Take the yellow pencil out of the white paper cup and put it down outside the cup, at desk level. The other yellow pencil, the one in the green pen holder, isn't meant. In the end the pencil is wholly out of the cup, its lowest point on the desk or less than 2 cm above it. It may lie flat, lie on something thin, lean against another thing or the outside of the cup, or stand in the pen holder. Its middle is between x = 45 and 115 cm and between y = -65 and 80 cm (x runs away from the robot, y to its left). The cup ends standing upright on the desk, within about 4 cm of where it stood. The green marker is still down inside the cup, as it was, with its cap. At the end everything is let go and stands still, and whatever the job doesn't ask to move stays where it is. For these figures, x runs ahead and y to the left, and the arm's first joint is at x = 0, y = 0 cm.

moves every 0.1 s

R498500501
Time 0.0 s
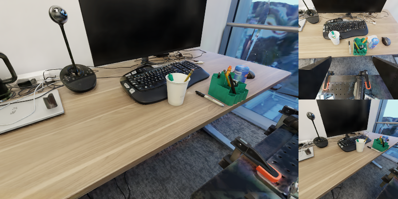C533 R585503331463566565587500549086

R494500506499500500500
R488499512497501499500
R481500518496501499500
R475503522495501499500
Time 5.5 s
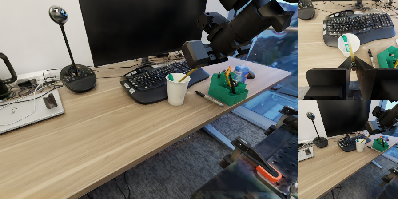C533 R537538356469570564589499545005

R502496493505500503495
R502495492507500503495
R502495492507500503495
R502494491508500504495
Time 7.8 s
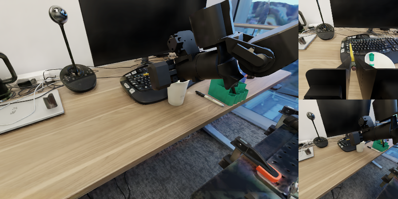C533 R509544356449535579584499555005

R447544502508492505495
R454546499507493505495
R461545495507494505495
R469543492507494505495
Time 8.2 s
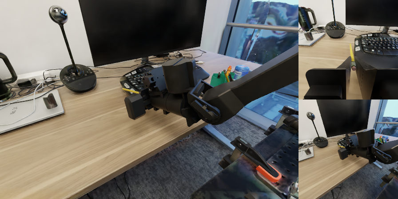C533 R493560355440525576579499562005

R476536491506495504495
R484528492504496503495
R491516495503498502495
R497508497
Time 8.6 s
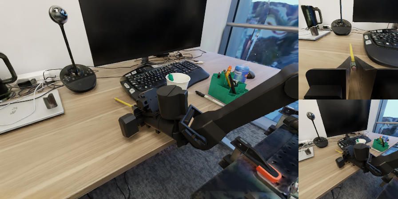C533 R486572352435517574575498566005

hold
hold
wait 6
R500504501
R500506501
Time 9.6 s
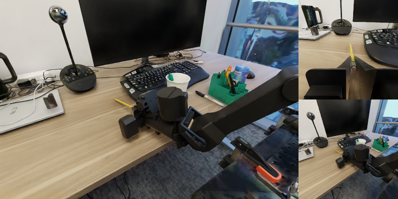C533 R486572352435516574575498566005

R499507500
R500505500
R500501500500500500519
R500501500499500500519
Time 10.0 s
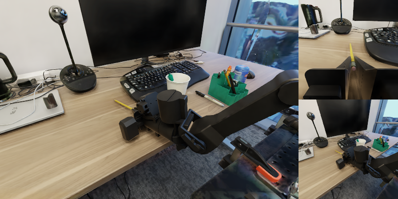C533 R486574352435516574575498566016

R500499500500500500533
R500498500500500500514
R500496499500500500518
R500493499500500500507
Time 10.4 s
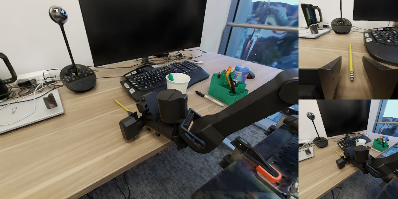C533 R486574352435517574575498566043

R500489499500500500524
R501485499500500500517
R502484498500500500519
R503486496500500500507
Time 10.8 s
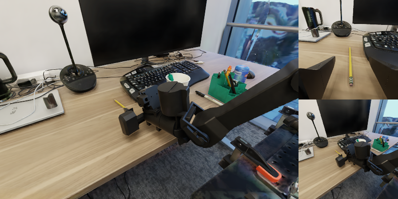C533 R486568352435517574575498566074

R503486495500500500511
R504486496
R504486496500500500508
R504486496500500500505
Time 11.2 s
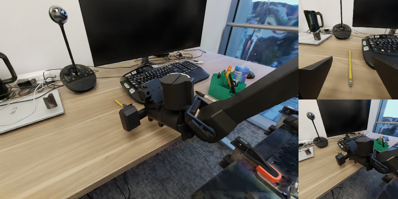C533 R488563350435517574575498566083

R502492497
R501496499
hold
hold
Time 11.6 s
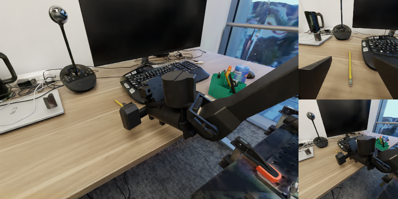C533 R488562350435517574575498566085

hold
hold
hold
hold
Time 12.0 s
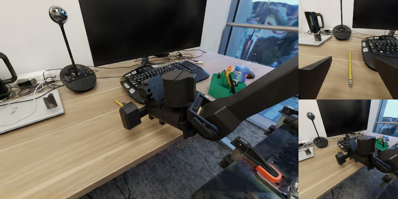C533 R488561350435517574575498566085

hold
hold
hold
hold
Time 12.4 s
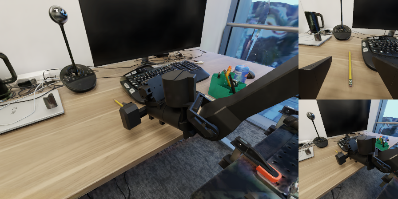C533 R488561350435517574575498566085

hold
hold
hold
hold
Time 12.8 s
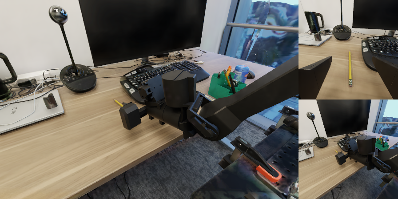C533 R488561350435517574575498566085

done
